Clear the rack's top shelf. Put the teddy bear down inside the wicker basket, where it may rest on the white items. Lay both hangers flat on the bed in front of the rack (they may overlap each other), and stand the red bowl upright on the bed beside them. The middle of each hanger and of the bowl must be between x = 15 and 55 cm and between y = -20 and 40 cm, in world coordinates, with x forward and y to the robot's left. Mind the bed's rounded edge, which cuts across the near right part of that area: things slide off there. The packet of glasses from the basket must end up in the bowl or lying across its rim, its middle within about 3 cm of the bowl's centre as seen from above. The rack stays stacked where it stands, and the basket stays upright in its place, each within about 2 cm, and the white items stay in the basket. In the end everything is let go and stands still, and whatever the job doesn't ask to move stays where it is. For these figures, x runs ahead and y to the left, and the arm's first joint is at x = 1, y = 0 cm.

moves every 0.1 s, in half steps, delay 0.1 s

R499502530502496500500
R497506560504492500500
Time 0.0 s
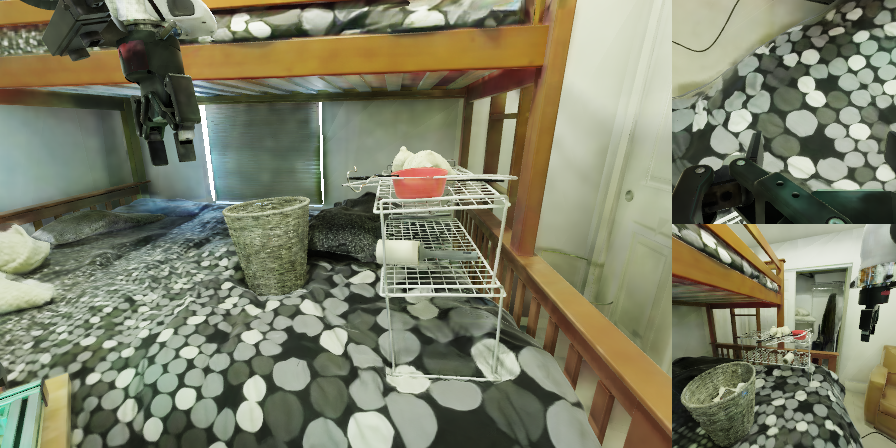C518 R442518366509599490424513564088e352458289

R496508588508490501500
R496508604508488501500
R498506608508488501500
R498502586506492501500
R498500588506492503500
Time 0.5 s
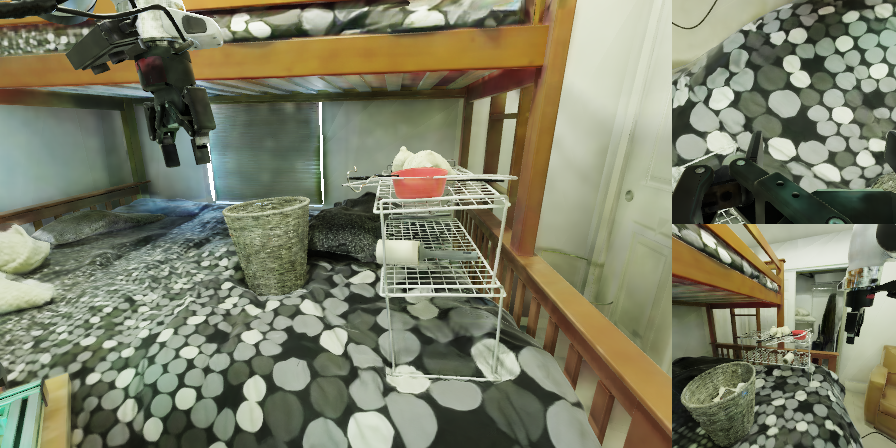C518 R442520381511599495419512558088e357455292

R498500592508492503500
R496500604510492503500
R496500588508494503500
R498502590506492503500
R498502594508492501500
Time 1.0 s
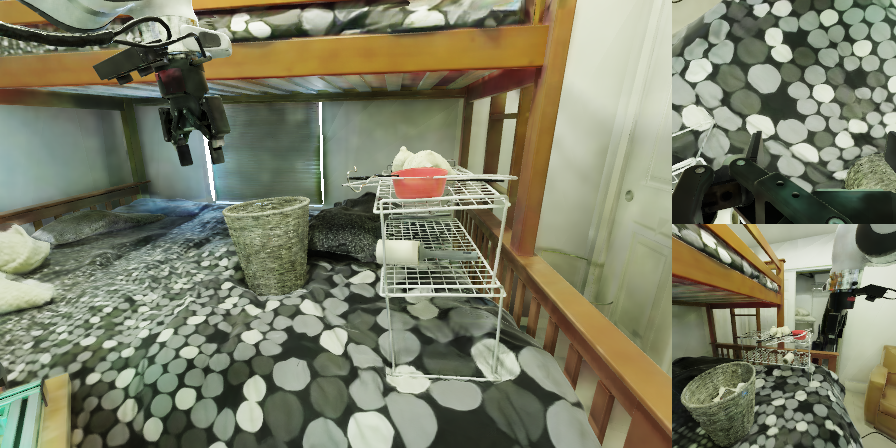C518 R442522395511599500416509553088e363452298

R496502604508490501500
R496500588508492503500
R496500590508492503500
R497500596508492503500
R496502606508490503500
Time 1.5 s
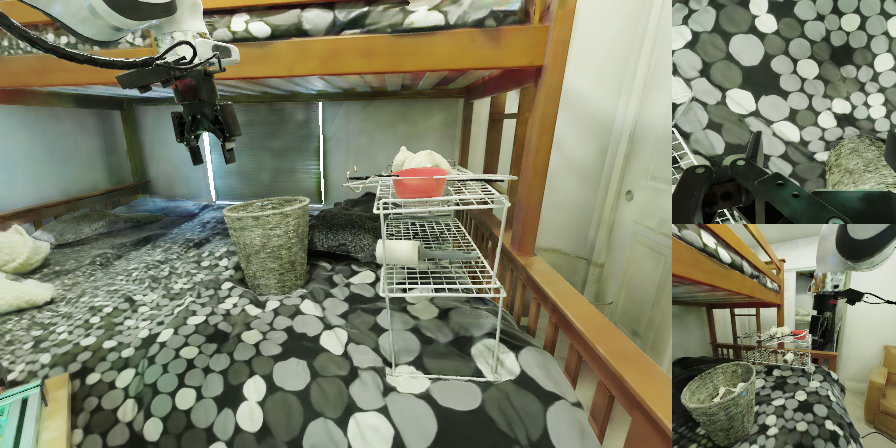C518 R441523410512599505412508548088e370449305

R496502590508492503500
R496504592508492503500
R497502596508492503500
R496502604508492503500
R496500588508494503500
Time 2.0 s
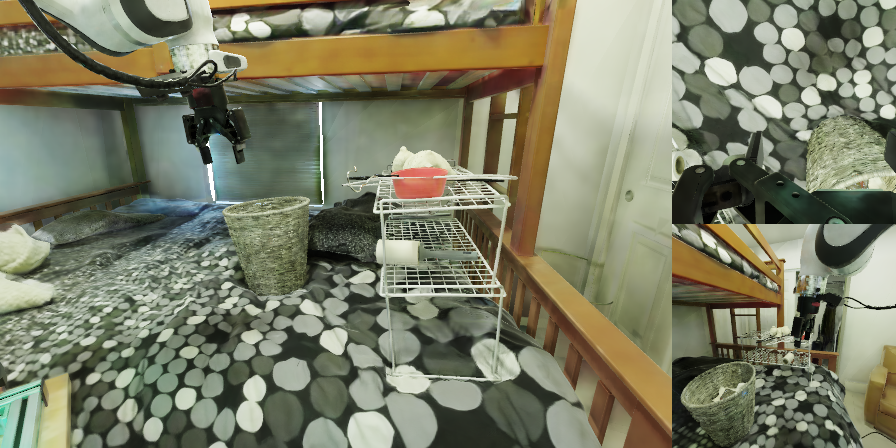C518 R441525426511599510409506542088e376448313

R496502592508492503500
R497502596508492503500
R496502606508490503500
R498502588506492503500
R502504593506490501500
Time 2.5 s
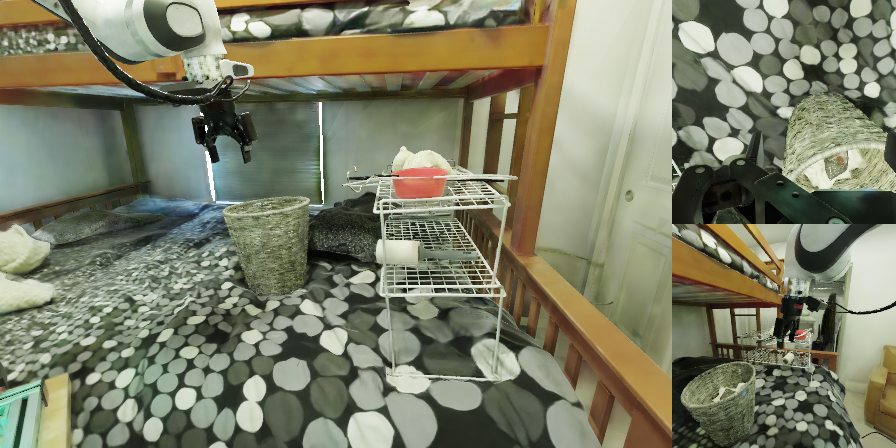C518 R439526441509598516407503537088e383449322

R503504595506490501500
R504502605508488499500
R504502587506490499500
R506506591504490498500
R506508593504490498500
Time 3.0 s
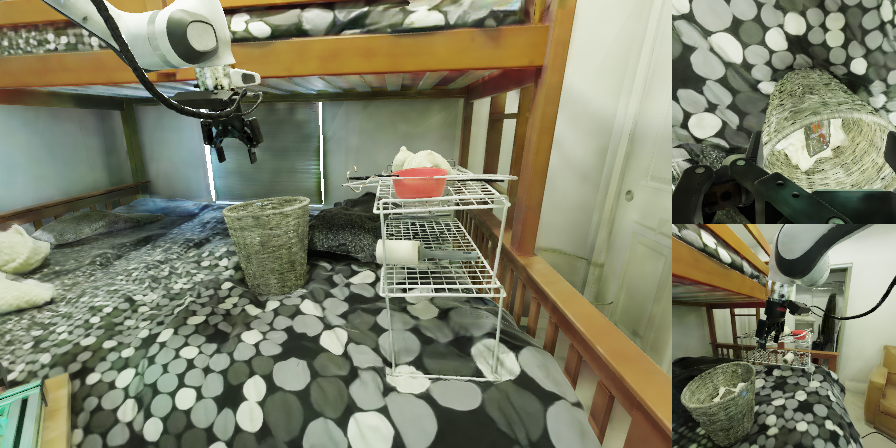C518 R439528456507598520405500531088e390451331

R504510605506488497500
R506508589506490499500
R506516589504490498500
R508522591502492498500
R509528600502490498500
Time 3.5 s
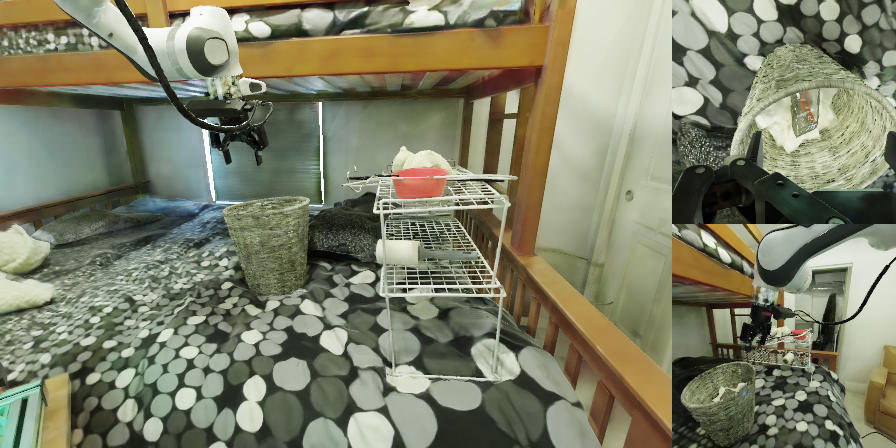C518 R439531470506597524403500525088e397455341

R509524585502492498500
R509534585502494500500
R511538582
R509538580500496500500
R510536574
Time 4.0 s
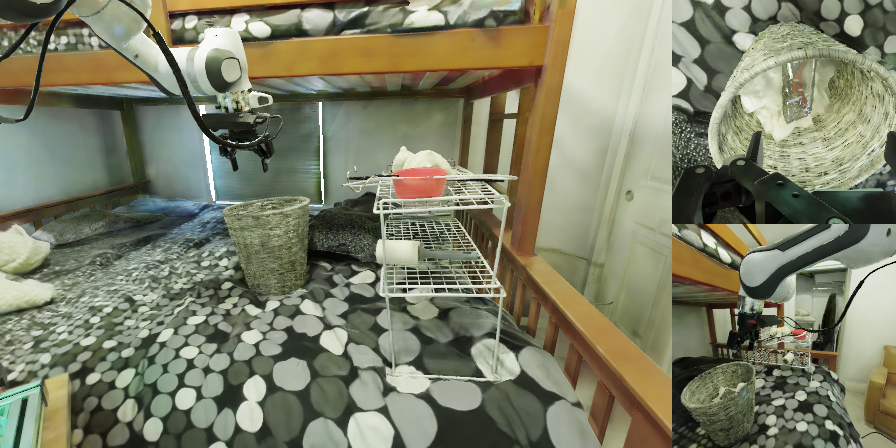C518 R439538483504597524402499520088e403462352

R509524559
R509518547500498498500
R510514539
R508512533
R507512529
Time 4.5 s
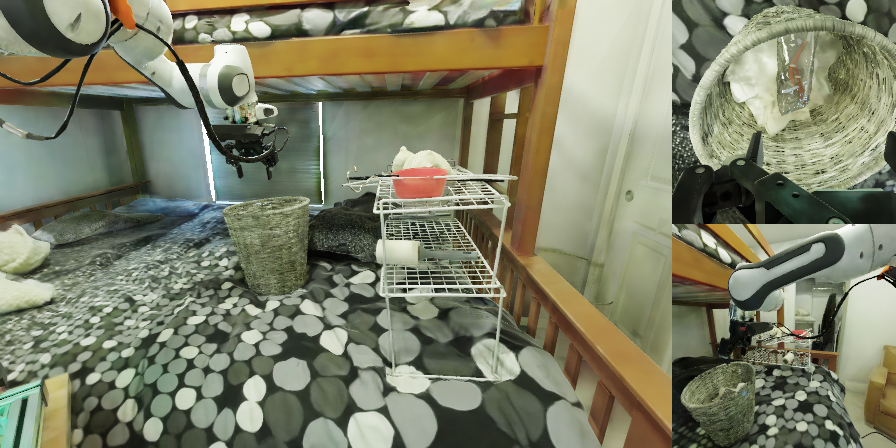C518 R440544491504597525402499519088e407468359

R507510525
R507510525
R507508523
R507510523498502498500
R508506519
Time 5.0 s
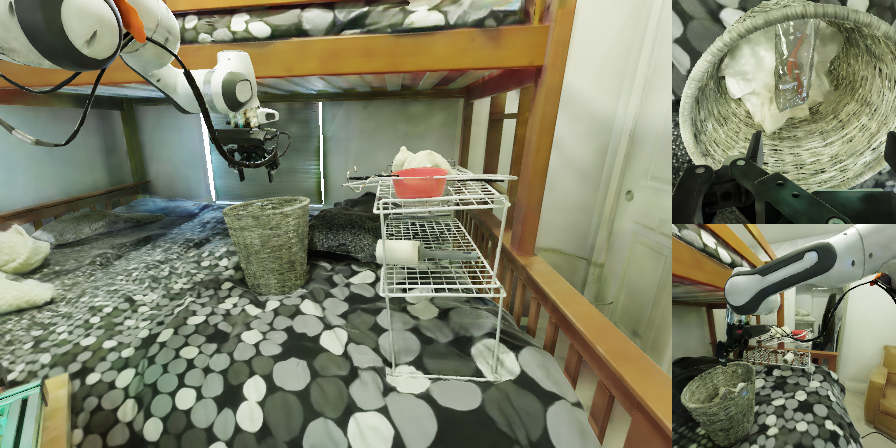C518 R439547494503597525402499518088e408470361

R509502513
R509498509
R508496505
R508496505
R506496503
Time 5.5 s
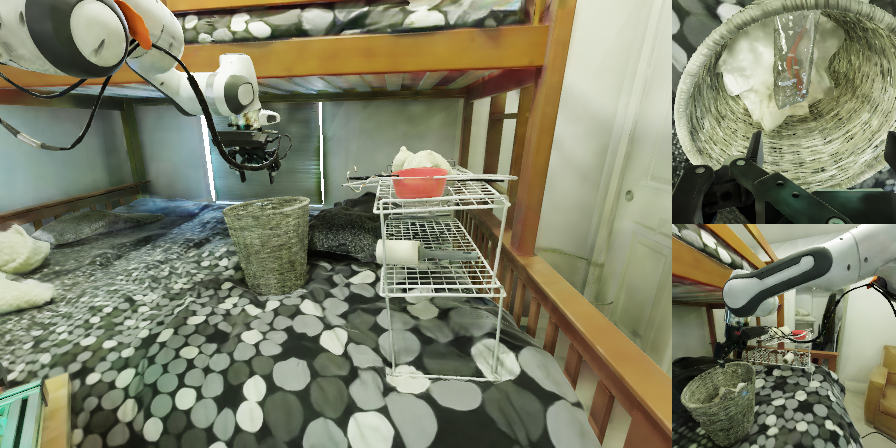C518 R440547495503597525402498518088e408472363

R504498502
R504498500
hold
hold
hold
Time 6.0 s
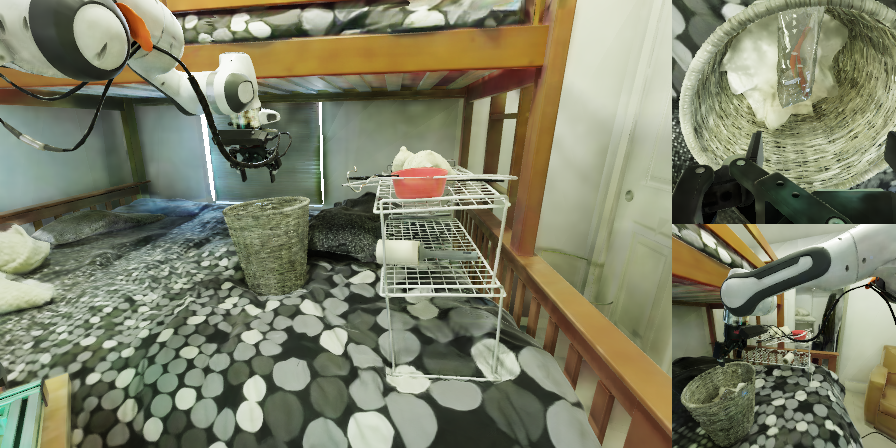C518 R441547496504597524402500519088e408473364

hold
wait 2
R500526500498500500500
R502552500496502500500
R506578501496504502500
R508596503496506502500
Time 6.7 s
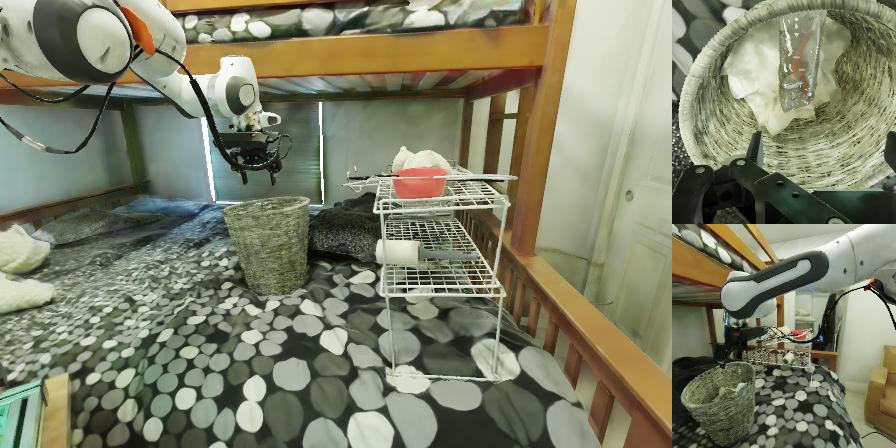C518 R441552495504598521402500520088e409474365

R509596507498506502500
R509596509496506498500
R507596511492506497500
R505592513491504495500
R504590519487504492500
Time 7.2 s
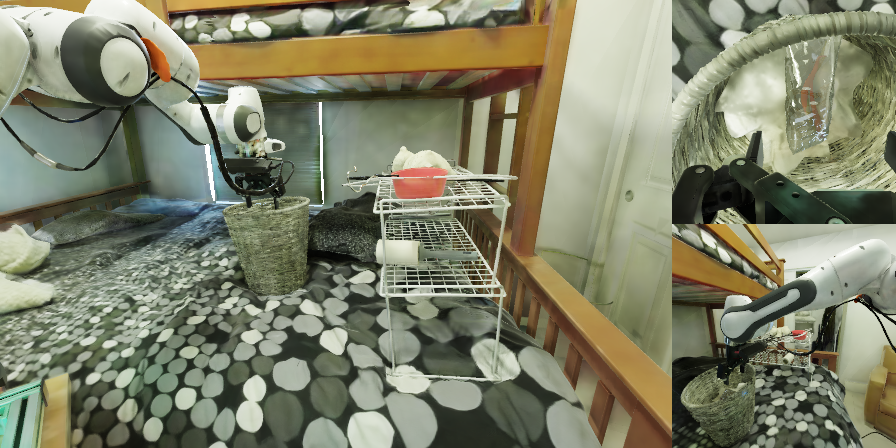C518 R442571495505599514403502523088e410482371

R506588519483502492500
R506578519481502492500
R506566519483502494500
R506554517487502494500
R506544515490502497500
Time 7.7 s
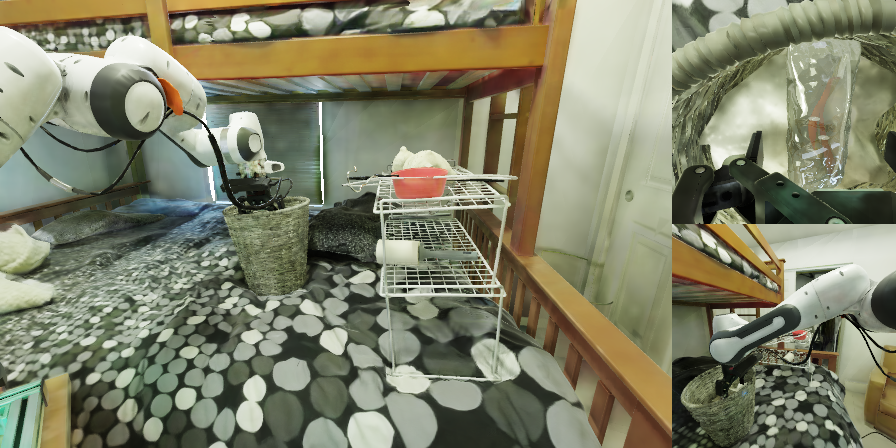C518 R442586496511599502403510523088e409493379

R507530513494502499500
R507524511494502499500
R507520507
R505520507496500500500
R503520506496500500500
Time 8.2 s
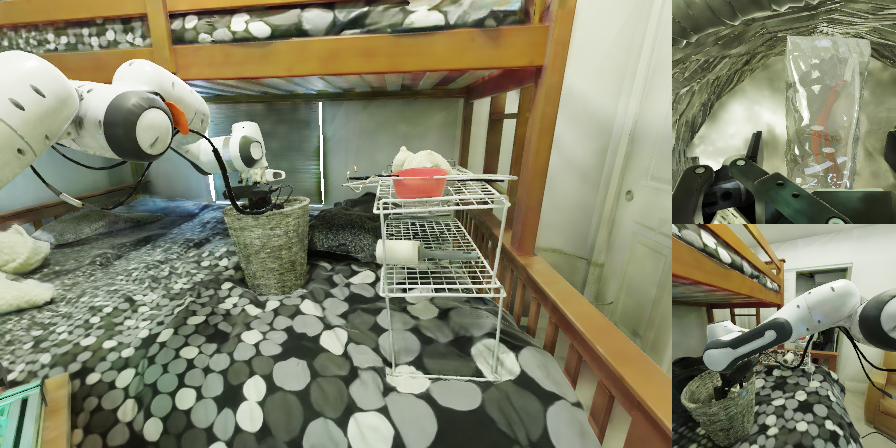C518 R443591496512599497404512524088e408501383

R502520504494500499500
R501520506
R501516506
R503512506
R504506504
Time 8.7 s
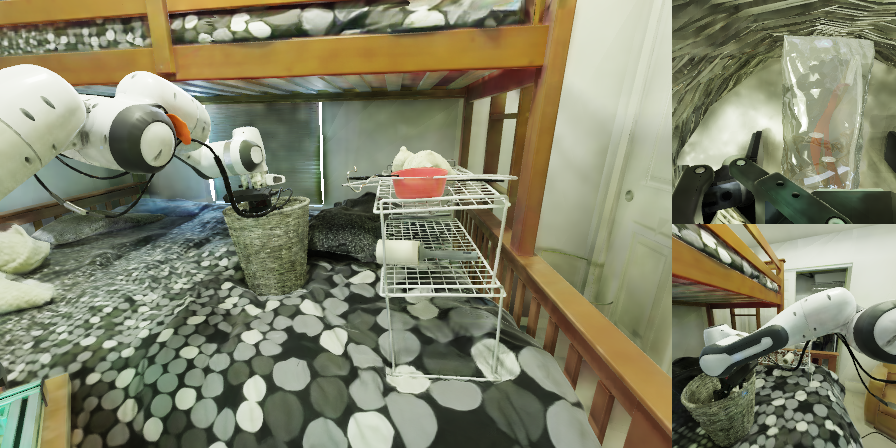C518 R443595497512599495404513523088e408505385

R504502502
hold
R502500502500500500460
R502500500500500502460
R502500500500500502460
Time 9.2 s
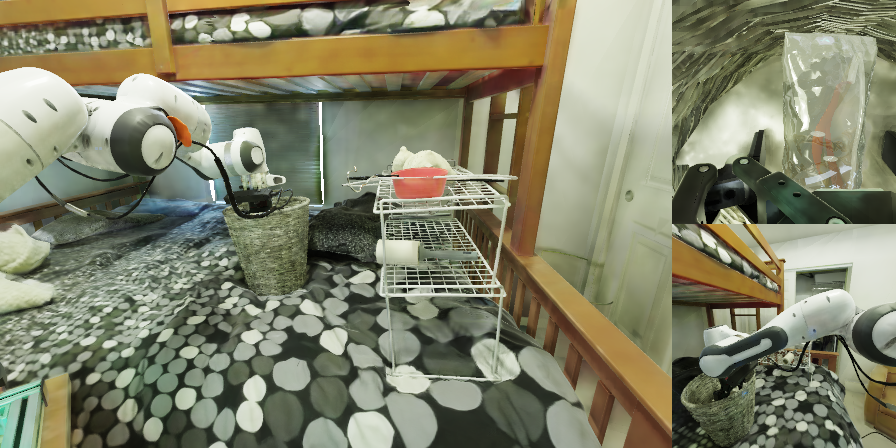C518 R443595497512599495404513524075e408506385

R500502500500500502460
R500502502500500500460
R500500500500500500460
R498500500500500500460
R498500500500500500460
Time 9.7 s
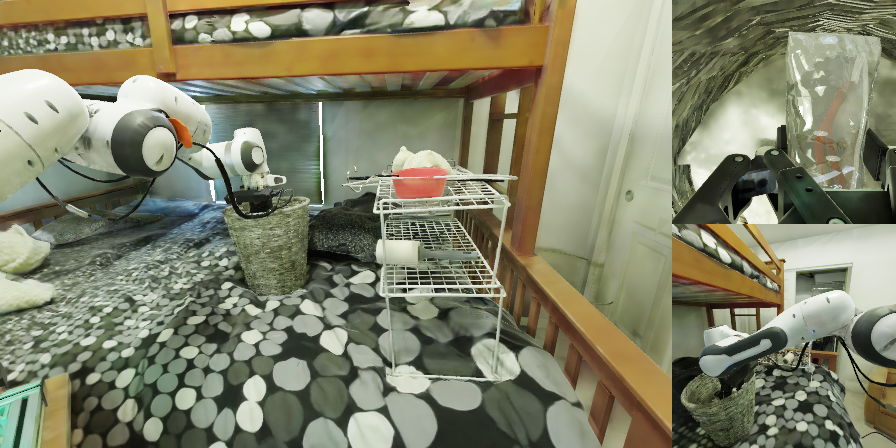C518 R443595497512599494404513524055e408506385

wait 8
R499476512506498501490
R498454522510498501490
R497422526524498505490
R495398526533496508490
R495374509541496513490
R493362489544494517490
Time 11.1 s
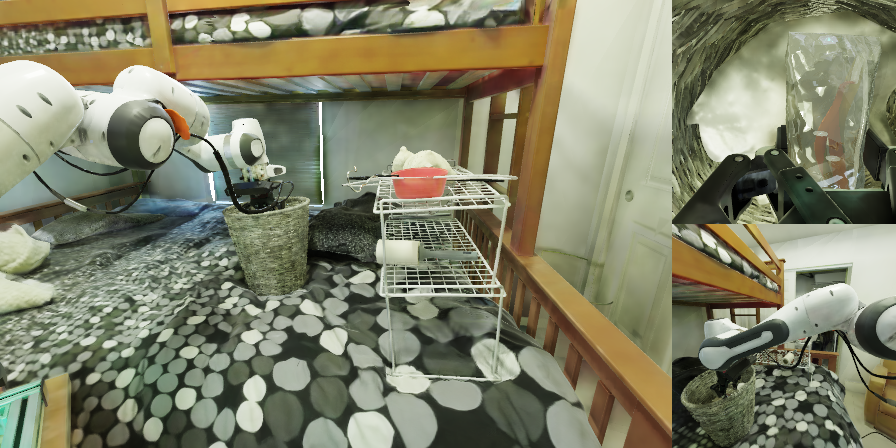C518 R444583504512599509404509525055e408499382

R492350467539492514490
R487344450531490508490
R469350432520488502490
R451360420512486499490
R429410412504486502490
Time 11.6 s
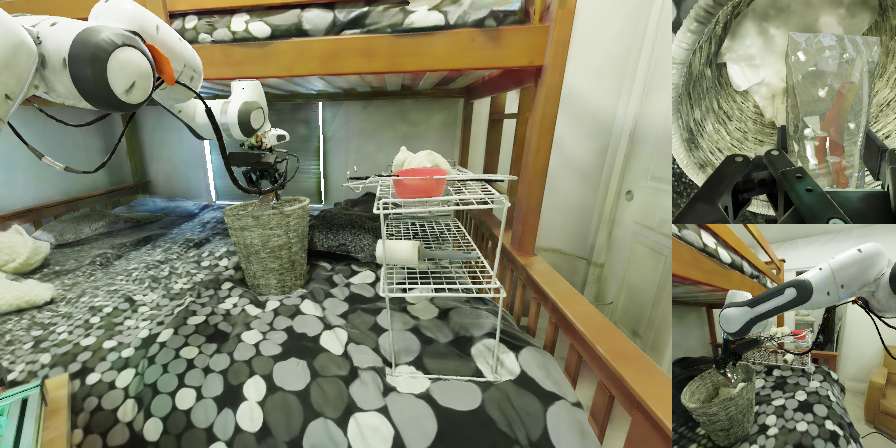C518 R444555502506596528402499522055e410479369

R418454406498488504490
R414492404494490503490
R434508422494492503490
R436512424494494503490
R436510424494496503490
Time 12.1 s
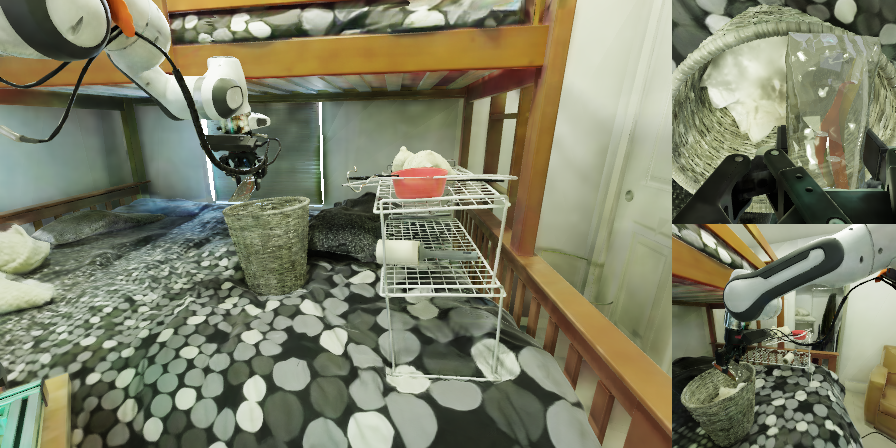C518 R432550490502597525402498517055e404466358

R426510419494496503490
R439504431496496504490
R438504429496496504490
R434504426496498504490
R426508419494496503490
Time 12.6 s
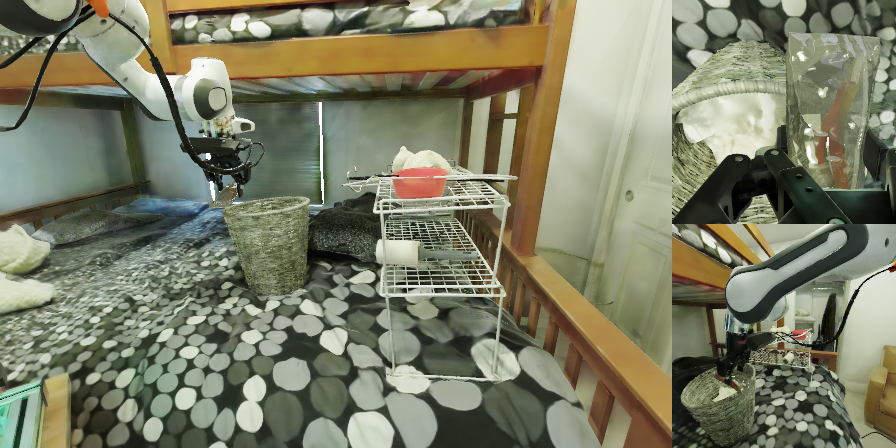C518 R420553480499598519401496515055e400461353

R441504431
R440506429496498502490
R436508424494498503490
R428512420494498503490
R441508431494498503490
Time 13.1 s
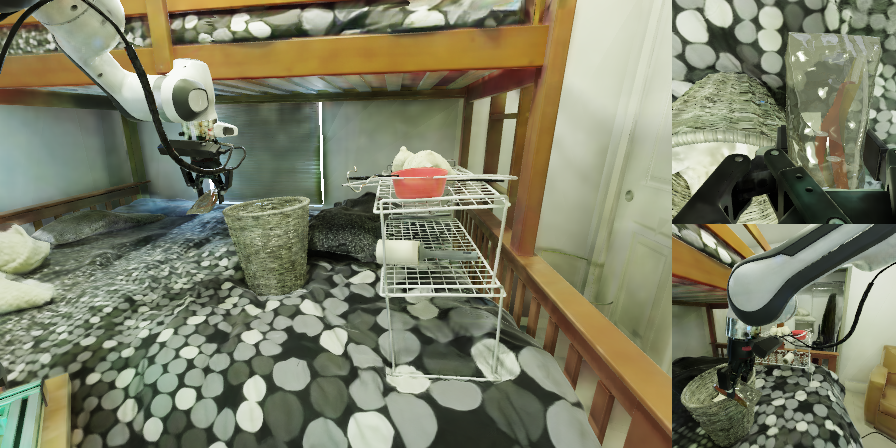C518 R409555470495599514401493513055e396457347

R442514429494498501490
R440522427494500501490
R432530422492498503490
R443524435
R446534440496500502490
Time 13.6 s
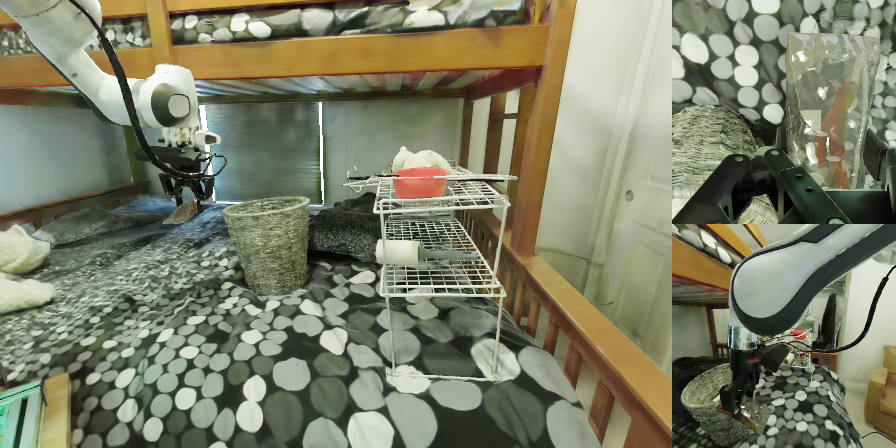C518 R398560460492599508401491511055e392455343

R448542442498500502490
R444556439498500502490
R455546451
R461552455500500500490
R464558460
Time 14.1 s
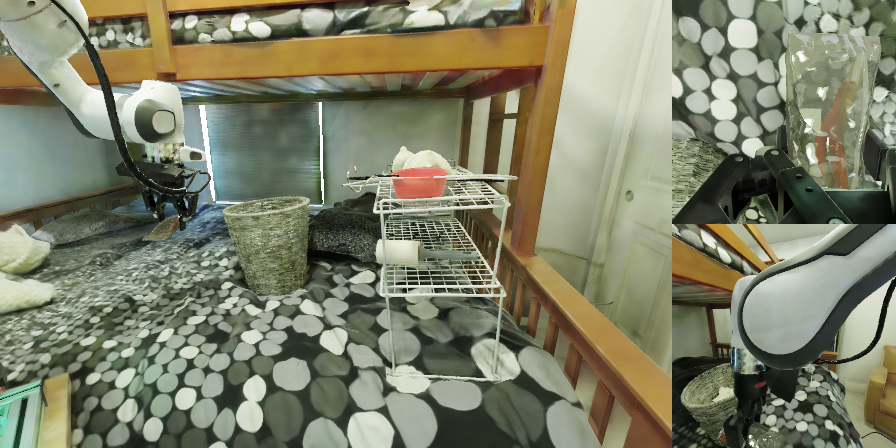C518 R390569453489599504401489510055e390454342

R462570460500500500490
R467560468
R469568472
R472576479502502502490
R470586479
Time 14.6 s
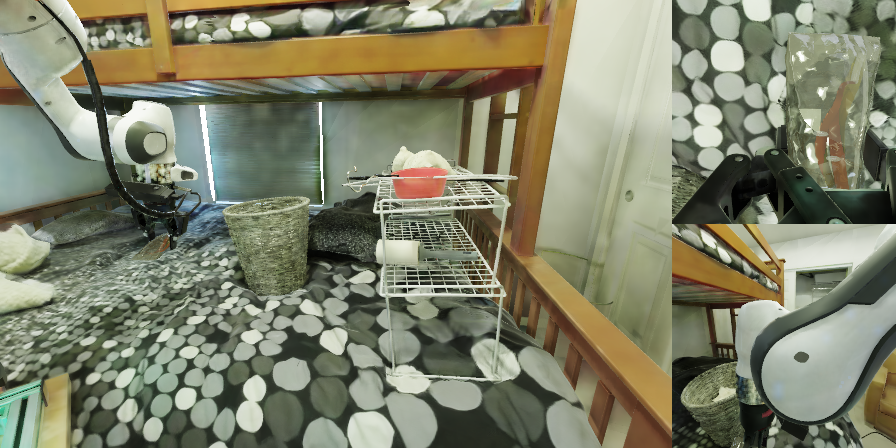C518 R384581447488599502401488509055e391455344

R476572481
R476574481502498500490
R478578481
R476586481
R480570484502498498490
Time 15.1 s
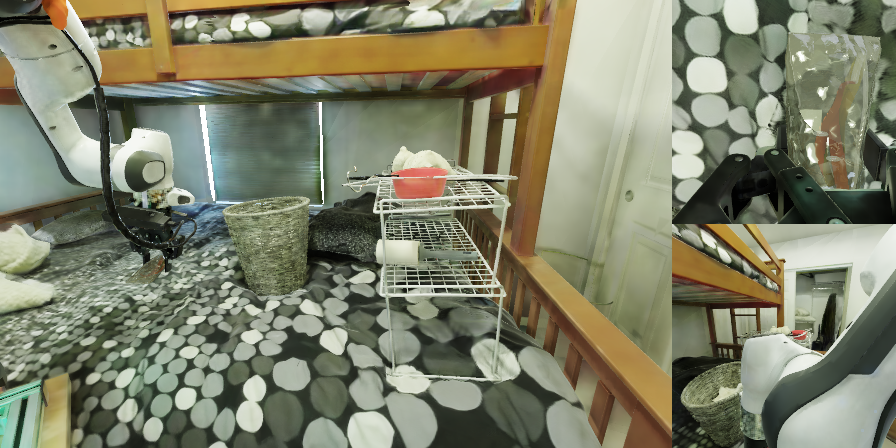C518 R380596444486599502401486509055e394459350

R480574484
R479576486502498500490
R480580484
R483560486
R487554490
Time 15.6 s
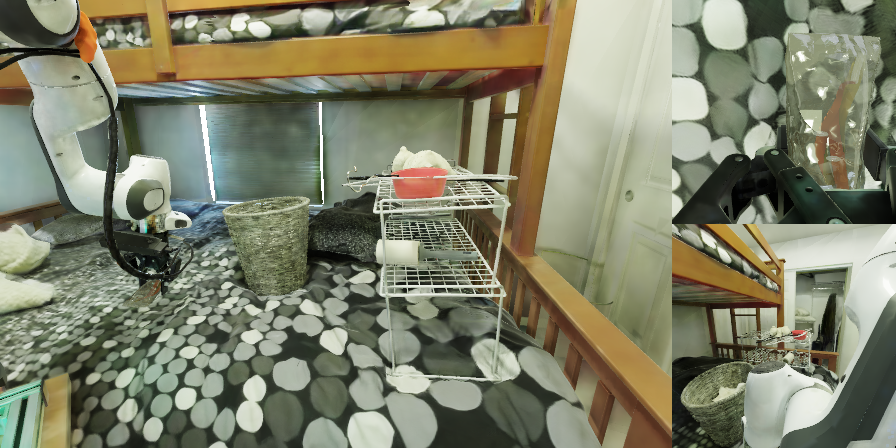C518 R377610441485599500402485508055e396464358

R491546493
R492542495
R492532497
R492526499
R494522501
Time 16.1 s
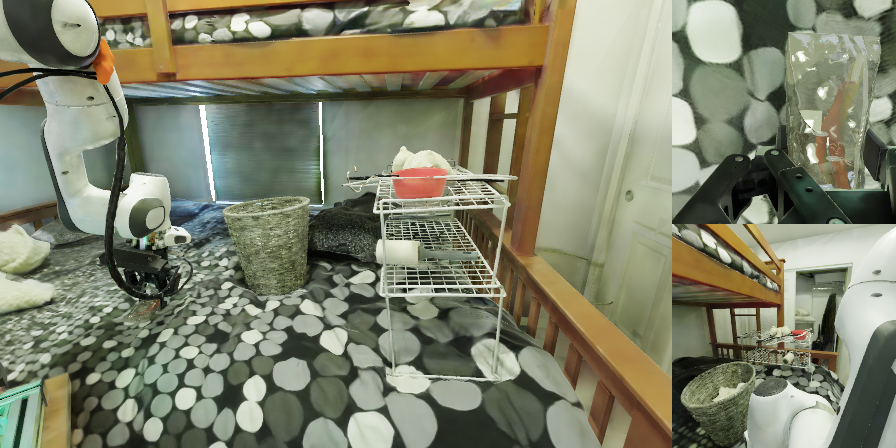C518 R376618440485599500402485508055e398468363

R494518501
R496518504
R494518503
R493518505
R493516505
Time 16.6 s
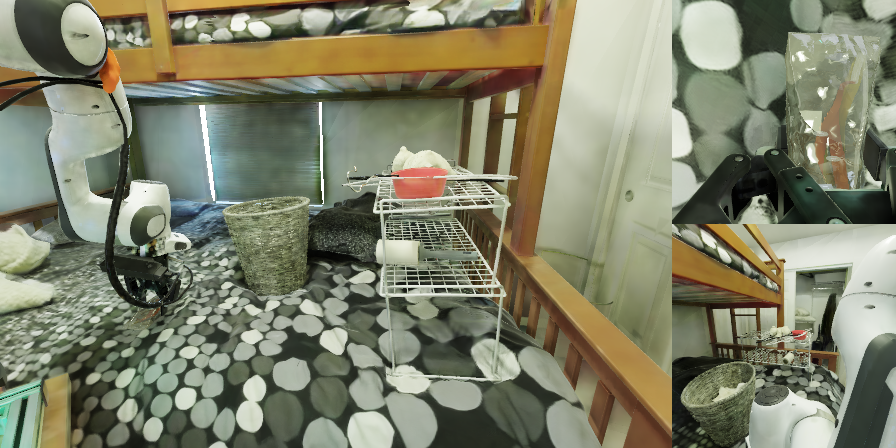C518 R376622440485599500401485508055e398470365

R493510505
R495504506
R495500506
R495496506
R493496505
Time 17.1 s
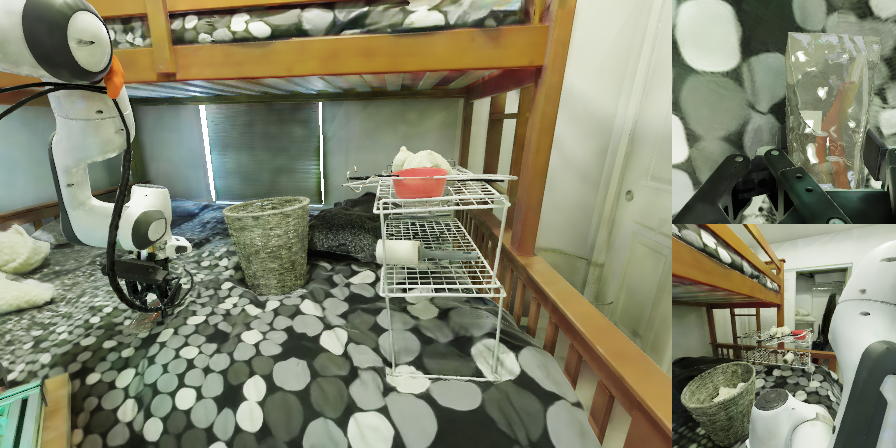C518 R376624440485599500401485508055e398472367

R494496503
R494498501502500498534
R496498498500500500534
R498498496500500500534
R500498496500500500525
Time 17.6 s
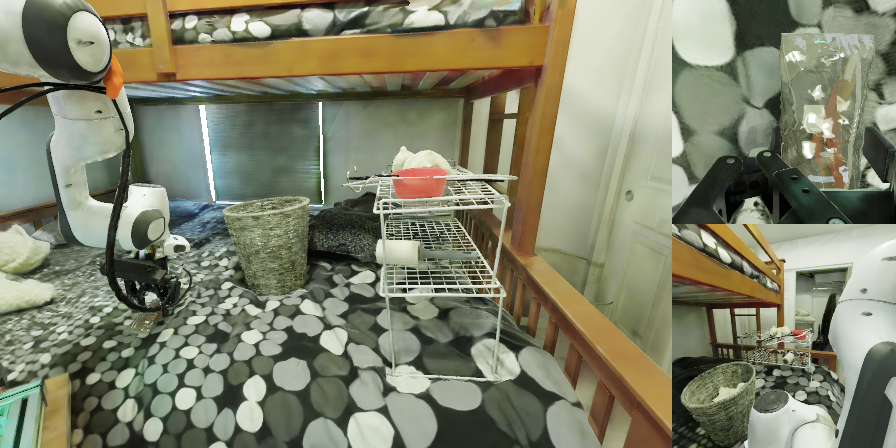C518 R375624441486599501401486508072e398472367

R500498496500500500516
R500500496500500500507
R500500496
hold
hold
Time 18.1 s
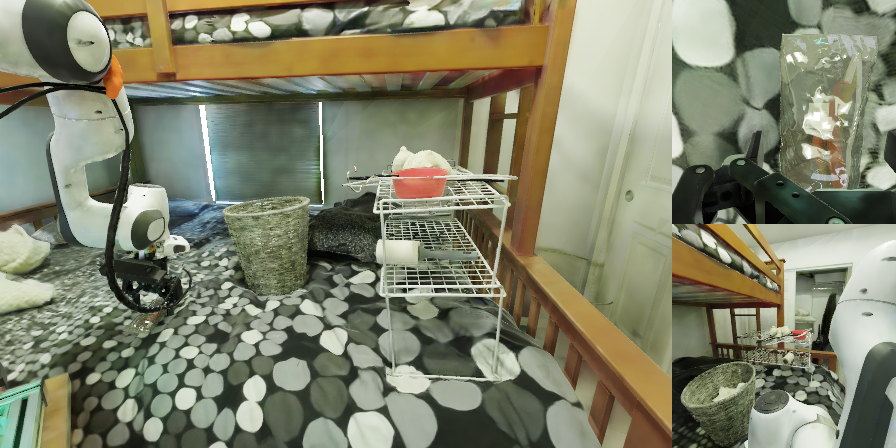C518 R375624440486599501401486508088e398471366

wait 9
R506468499
R508440499
R521398496
R531368489498496498500
R548352485501494494500
R561346481503490492500
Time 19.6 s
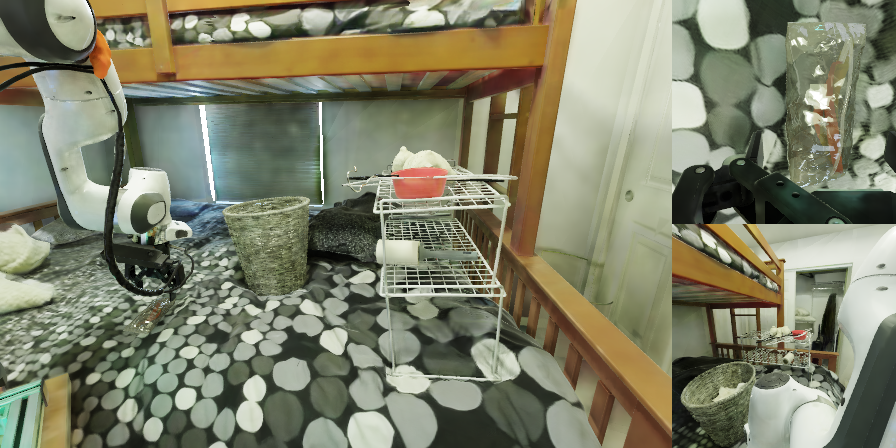C518 R380608443487599504401487508088e397464357

R571354476503488488500
R579360475506486487500
R583368475508486487500
R583370477508486487500
R583372479508484487500
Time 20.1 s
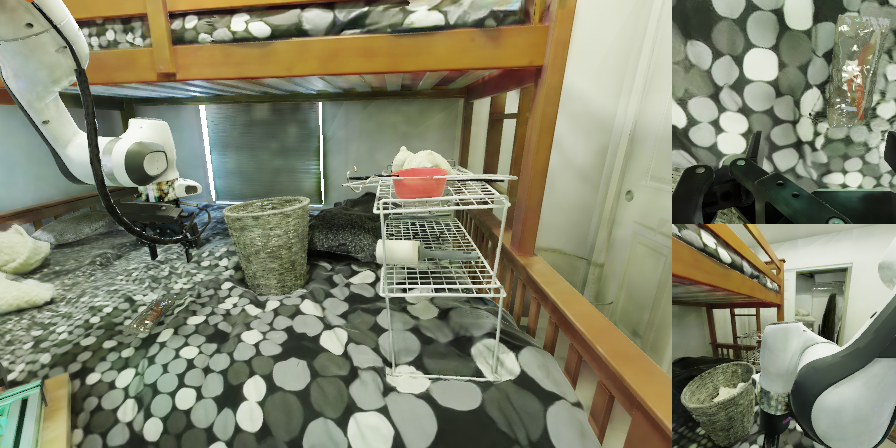C518 R397583441497600509400497502088e389453338

R583372481507484489500
R582372483507484489500
R584372485509484489500
R584372489509484489500
R581370493509482489500
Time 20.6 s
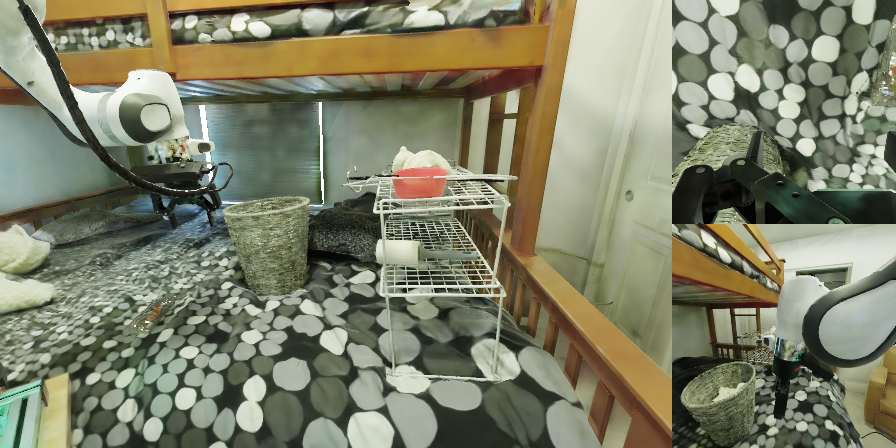C518 R416560439508598516401509495088e381449324

R585374499507482489500
R588376502507482489500
R596384507506482487500
R606392510504482486500
R613400515502482484500
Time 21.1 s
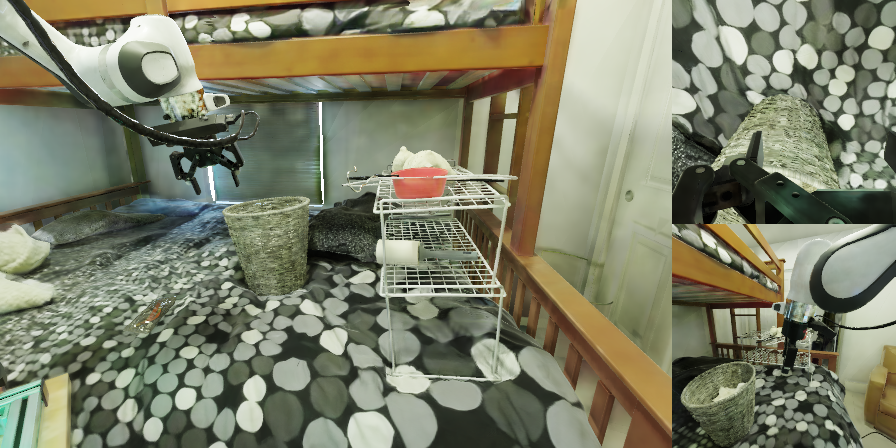C518 R435537438518595524403521488088e378448316

R619408519500480482500
R610424522498482484500
R600440527496484485500
R591454530495484487500
R565472529495486493500
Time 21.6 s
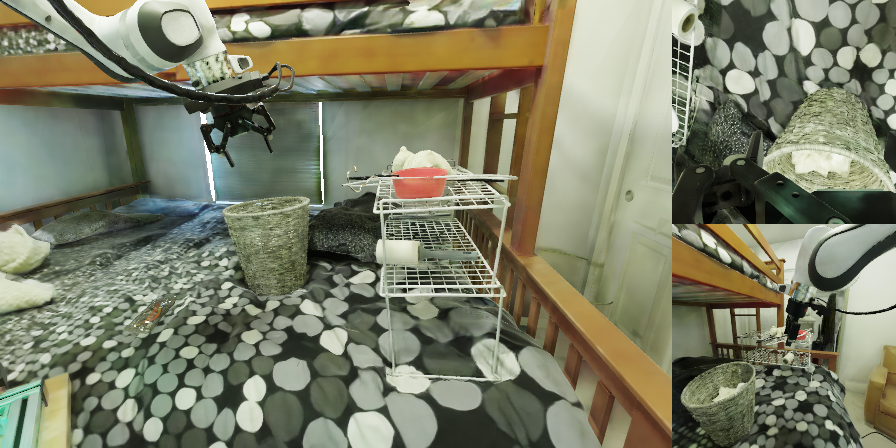C518 R456522439529592528408535482088e380448317

R567476532495488493500
R575474533495488491500
R587470534495488487500
R571478532495488491500
R577480535495488491500
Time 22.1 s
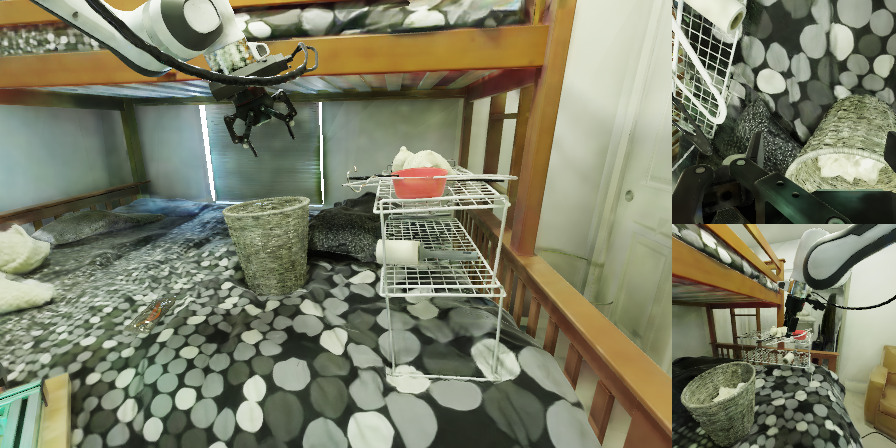C518 R469516441535589527412542479088e384449321

R582482537495488489500
R594480541495488487500
R576486539497488490500
R580486541497488490500
R586486544497488488500
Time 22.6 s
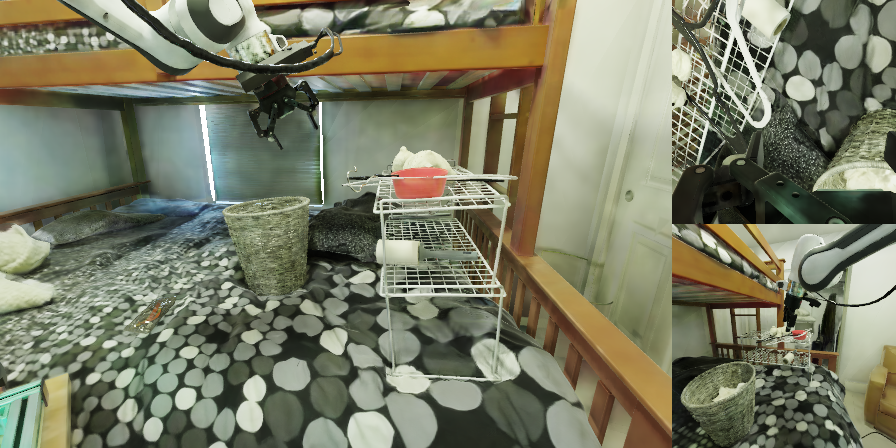C518 R482513443542587527416548475088e390450325

R598482545496488485500
R580488541497488490500
R584488542497488490500
R590488544497488488500
R600484545496488485500
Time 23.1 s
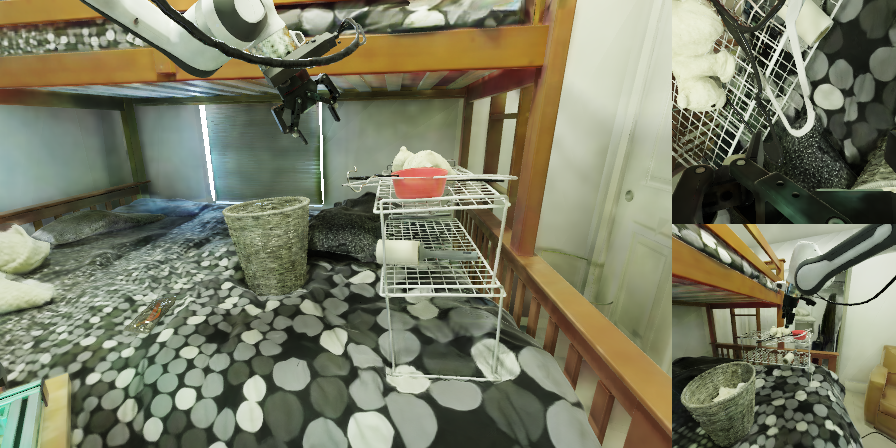C518 R496509446548583527422555471088e397452330

R582490541497488490500
R585494546497490490500
R591498550497490490500
R601498554497490490500
R583502550497490492500
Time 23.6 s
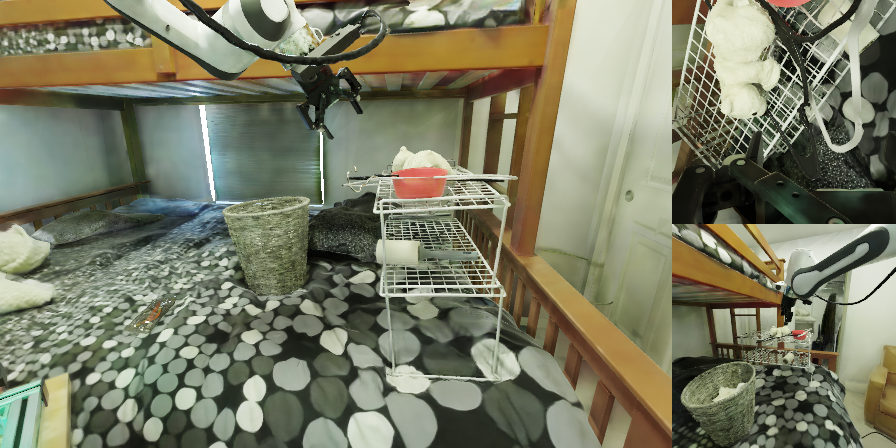C518 R510506449554580527427561468088e404455335

R587510554499490494500
R584514556498492496500
R584516556498492498500
R579516553498492498500
R561516545498494498500
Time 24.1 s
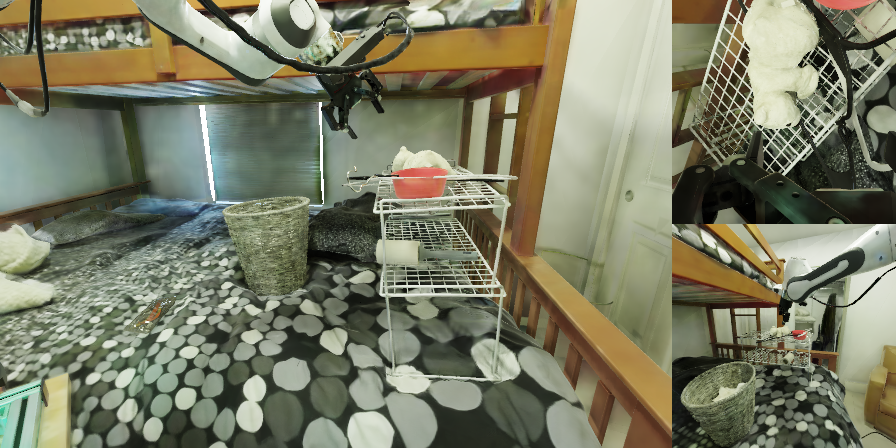C518 R523507454556578528430563466088e412460342

R552516542498494500500
R542516537
R536516534496496502500
R533516530496496502500
R531518528496496502500
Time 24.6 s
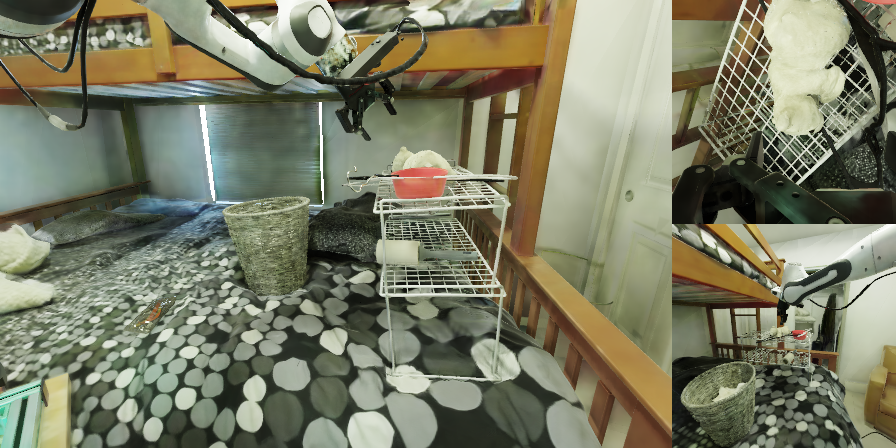C518 R530507458557577529431564467088e418465346

R527518525496496502500
R527518525496496502500
R526518523494496501500
R520518520494496503500
R514516518494496503500
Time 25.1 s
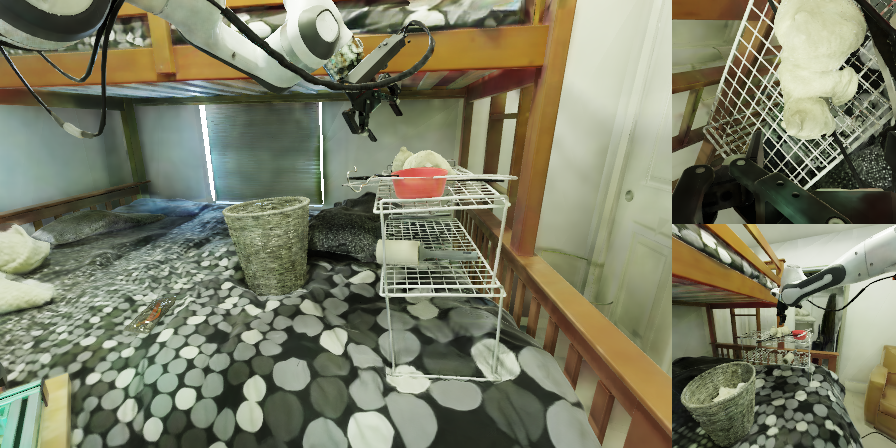C518 R533508460557577529431564467088e421468348

R510516517496496504500
R506514517496496502500
R504516517496494502500
R502512516496496502500
R501506512
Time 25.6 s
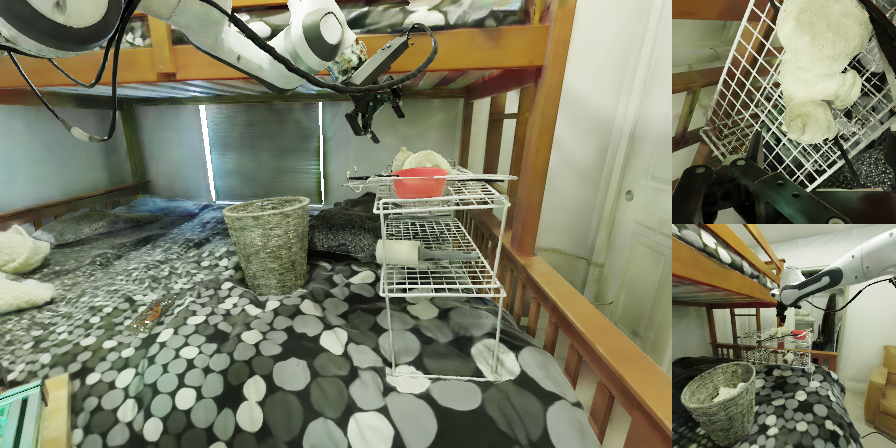C518 R534510461557577528431563465088e422470350

R501500508
R500496504
hold
hold
hold
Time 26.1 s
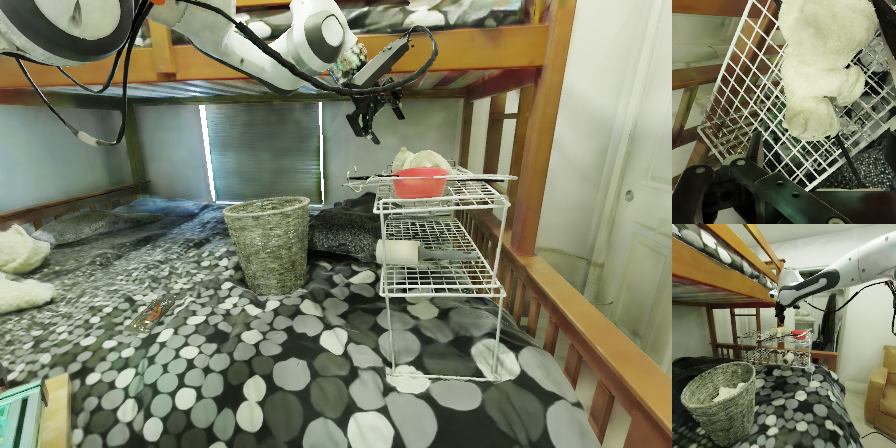C518 R535510462556578528431563464088e423471351

R498502498
R498502498
R496502498
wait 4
R498502496
hold
hold
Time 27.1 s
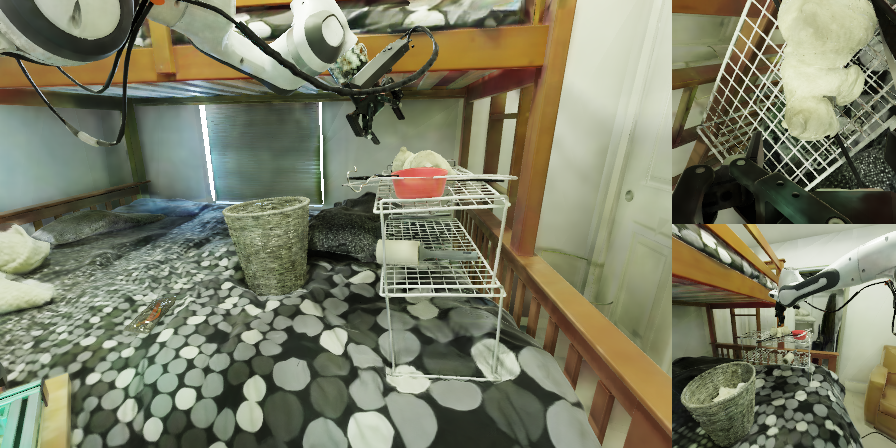C518 R535510462556578528431563464088e423471351

hold
hold
R498496498
R498496498
hold
hold
